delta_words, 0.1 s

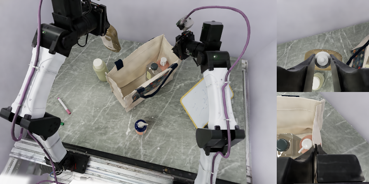R 152 567 431, -54 49 69, 78 0 62, 5. L -142 445 467, 37 41 83, 90 5 -43, 31. Camera 811, -2 93 36, 100 2 0

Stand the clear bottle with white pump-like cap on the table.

R right 0 tipaway 0 close 5 L right 11 down 24 away 52 tipaway 6 ccw 3 tipright 6 close 31
